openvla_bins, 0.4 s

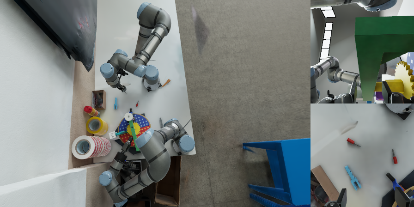R -271 -109 1232, 1 27 96, 90 42 -12, 74. L -172 251 1179, 46 -86 23, 0 26 97, 41. Camera 1429, 0 -26 -96

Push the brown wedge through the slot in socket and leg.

128 128 128 128 128 128 216 126 130 127 128 128 128 121
